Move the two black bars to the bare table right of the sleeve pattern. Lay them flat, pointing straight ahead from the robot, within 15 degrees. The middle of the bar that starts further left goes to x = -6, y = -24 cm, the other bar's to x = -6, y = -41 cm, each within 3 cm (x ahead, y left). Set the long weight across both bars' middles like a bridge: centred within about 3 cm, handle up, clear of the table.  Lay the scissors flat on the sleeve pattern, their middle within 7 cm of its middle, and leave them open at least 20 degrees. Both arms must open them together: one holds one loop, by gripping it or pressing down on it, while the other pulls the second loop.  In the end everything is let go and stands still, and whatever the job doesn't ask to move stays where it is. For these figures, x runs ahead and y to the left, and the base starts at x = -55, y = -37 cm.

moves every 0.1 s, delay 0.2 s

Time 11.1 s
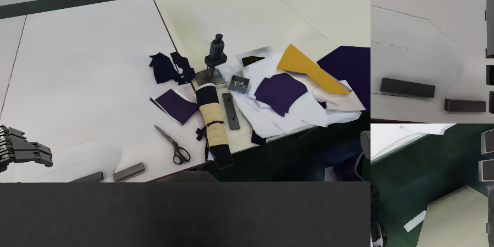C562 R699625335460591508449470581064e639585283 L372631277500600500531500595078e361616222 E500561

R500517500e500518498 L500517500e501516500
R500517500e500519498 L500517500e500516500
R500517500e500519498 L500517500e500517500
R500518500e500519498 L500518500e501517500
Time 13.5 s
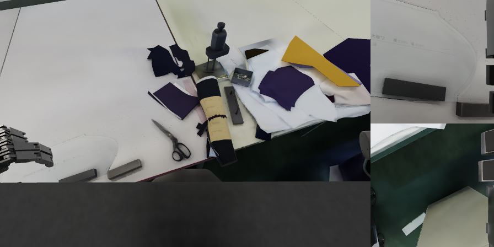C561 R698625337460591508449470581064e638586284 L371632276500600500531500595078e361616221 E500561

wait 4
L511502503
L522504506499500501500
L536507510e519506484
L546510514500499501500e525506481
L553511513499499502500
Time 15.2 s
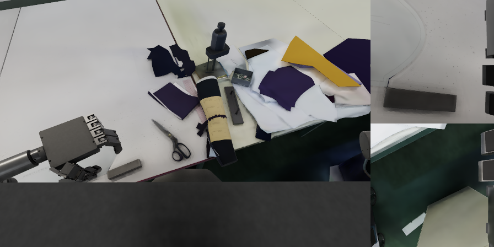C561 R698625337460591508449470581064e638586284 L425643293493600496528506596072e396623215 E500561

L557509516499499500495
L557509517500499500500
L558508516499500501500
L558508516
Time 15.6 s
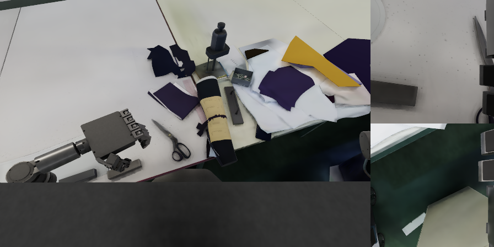C561 R698625337460591508449470581064e638586284 L449648300490599495525507596068e414620217 E500561

L557509517499499501500e519491507
L558509516499499501495e514493510
L558509515499501501495
L554508515499500501500
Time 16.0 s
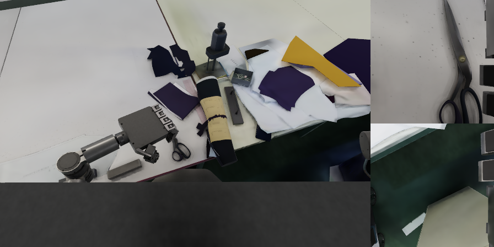C561 R698625337460591508449470581064e638586284 L473653308488599494524509597066e426615220 E500561

L551507514499499501500e512494518
L539505510e502500517
L526503508
L513502504
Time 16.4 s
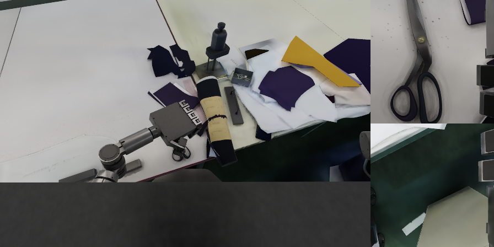C561 R698625337460591508449470581064e638586283 L496656315486599492522511597064e433611227 E500561

L503500501
hold
hold
hold
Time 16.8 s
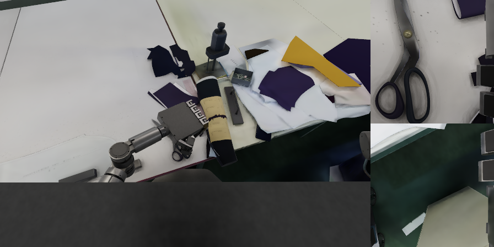C561 R698625337460591508449470581064e638586283 L500658316485599492523511597064e434611230 E500561

L494506505
L487512511
L478520518
L472525523e469518524
L468529527500499501500e466517528
L465531529
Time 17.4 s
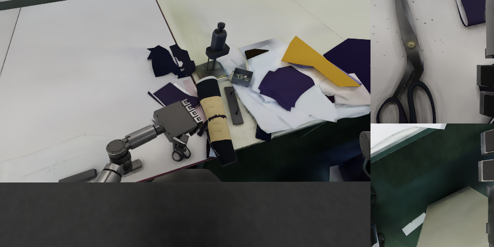C561 R698625337460591508449470581064e638586283 L494664322486599492523511597064e430614235 E500561

L472528523
L478524519
L488522510
L497521503
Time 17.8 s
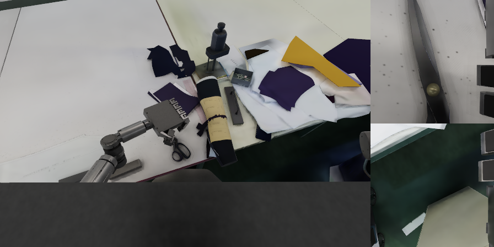C561 R698625337460591508449470581064e638586283 L481676332485599492522511597064e420618246 E500561

L500511500
hold
hold
hold
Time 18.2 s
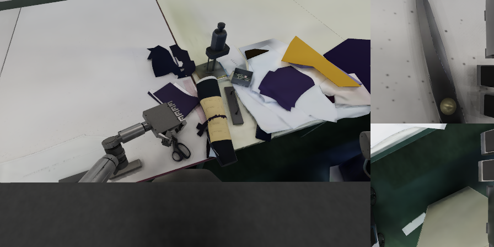C561 R698625337460591508449470581064e638586283 L478683334484598492522512597064e420617250 E500561

hold
L495504503
L491508505
L492509505500499500495
L494509504500499500495
L497509501
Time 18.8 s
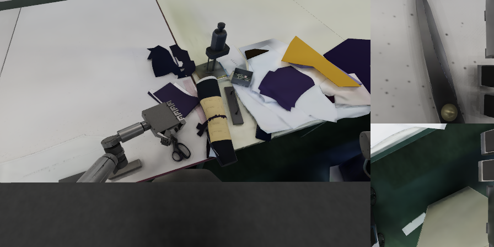C561 R698625337460591508449470581064e638586283 L477684335486599492522511597062e420617252 E500561

L499509500
L500508500500500500484
L500506500500500500484
L499504500500500500486
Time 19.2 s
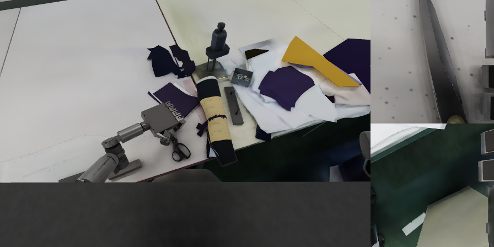C561 R698625337460591508449470581064e638586283 L476687336486599493522510597053e420616254 E500561

L499503500500500500490e494502501
L499503499500500500479e494502501
L499502499500501501481
L500501500500500501494
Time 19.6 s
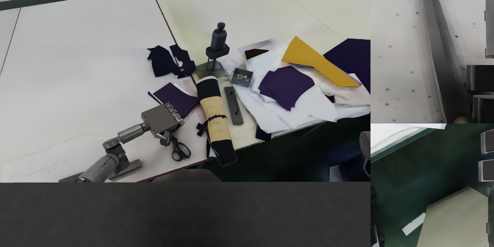C561 R698625337460591508449470581064e638586283 L476689336486599492521511597029e419616255 E500561

L500500500500500500500 B500500500
L500500500500500500500
L498504499
hold
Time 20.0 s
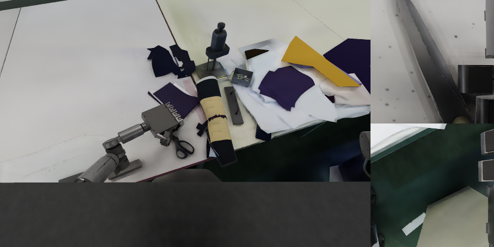C561 R698625337460591508449470581064e638586283 L476689336486599492522511597017e419616255 E500561

L499495500
L498489499
L499480500
L500473500
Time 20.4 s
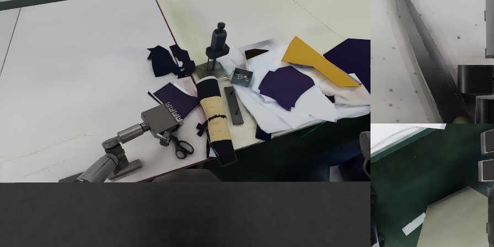C561 R698625337460591508449470581064e638586283 L475688336485598492521511597017e418617254 E500561

L500475501
L499481500
L499490500
hold
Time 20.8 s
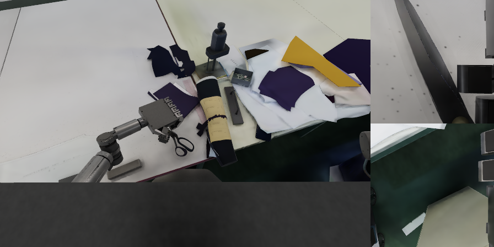C561 R698625337460591508449470581064e638586283 L475678336485599492521511597017e415619250 E500561

hold
hold
hold
hold
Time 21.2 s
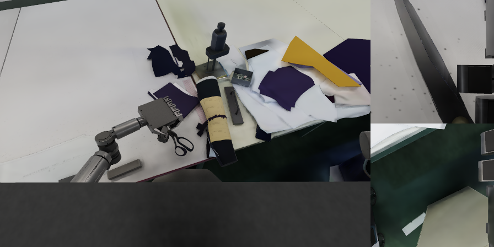C561 R698625337460591508449470581064e638586283 L475677336484598492521511597017e414619249 E500561

hold
L489500497500498500500
L477500494500496500500
L461501490501492499500
L448501487501490499500
L442502485500489500500
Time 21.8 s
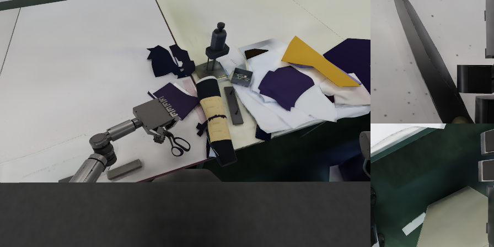C561 R698625337460591508449470581064e638586283 L468676334486599492517510598017e411621244 E500561

L440502485500488500500
L440502484500488499500
L440501484500489499500
L440501484500489500500e492499474
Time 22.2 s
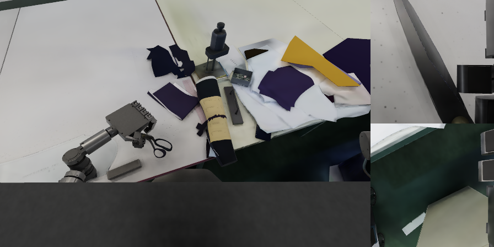C561 R698625337460591508449470581064e638586284 L443676328489599491499509600017e402624230 E500561

L440501484500488500500e496498476
L439502484500487499500
L439502484500488499500
L440501484500488499500
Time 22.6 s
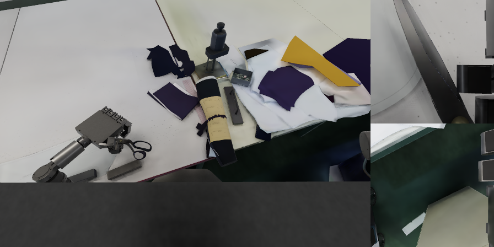C561 R698625337460591508449470581064e638586284 L417676322492599489482509598017e398623219 E500561

L440500485500488499500
L440501485499488499500
L440501485500488500500
L440500485500489500500
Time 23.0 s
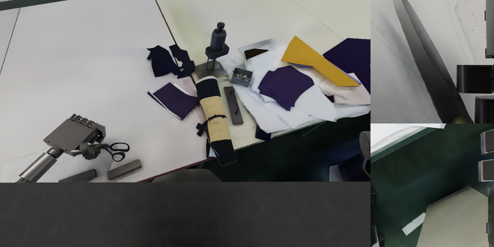C561 R698625337460591508449470581064e638586284 L391676315496599488464510593017e393622212 E500561

L440500485500488499500
L440501485500488499500e490501503
L440500484500488499500e488501506
L442499486500488500500
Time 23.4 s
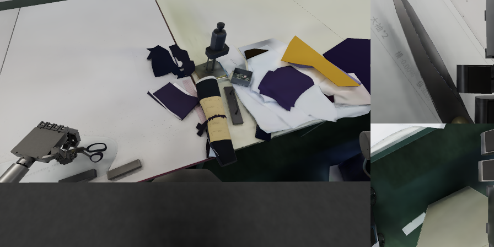C561 R698625337460591508449470581064e638586284 L365676308500599488448511585017e387621210 E500561

L445500487500489500500
L459508490500492499500
L472516493500495499500
L487522497
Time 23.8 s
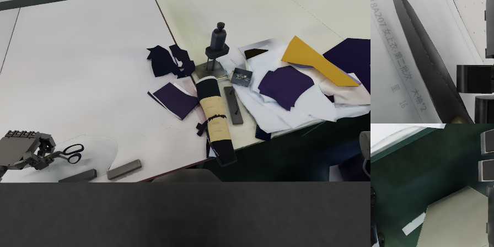C561 R698625337460591508449470581064e638586284 L341677302503599488435511575017e381621213 E500561

L497526500
L501520501
L500512501
L500506500
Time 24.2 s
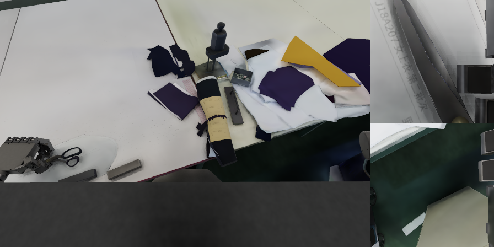C561 R698625337460591508449470581064e638586284 L336686300504599488433512573017e379622218 E500561

hold
hold
hold
L500498501500500500510
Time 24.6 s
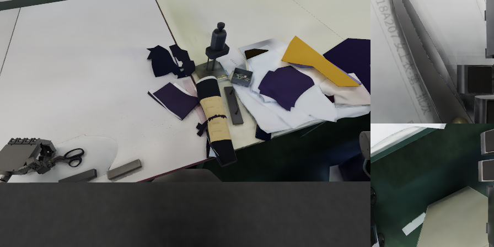C561 R698625337460591508449470581064e638586284 L335688300504599488433512573017e378622220 E500561

L499496500500500500510
L500495500500500501517
L500494500500500501514
L500487500500500500519
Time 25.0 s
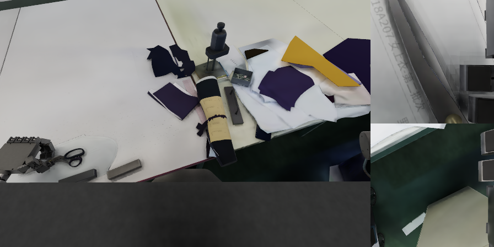C561 R698625337460591508449470581064e638586284 L335686302504599489433511573032e378622219 E500561

L500481499500500500514
L499470499
L499461499
L500460499
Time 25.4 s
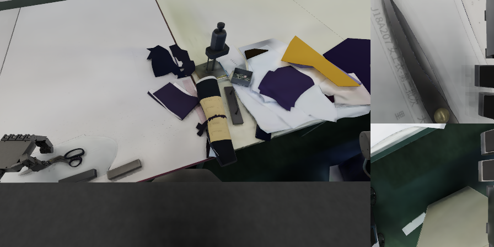C561 R698625337460591508449470581064e638586284 L336679302504599489433511573056e379621215 E500561

L500461499
L499470499
L499480499
L499491499
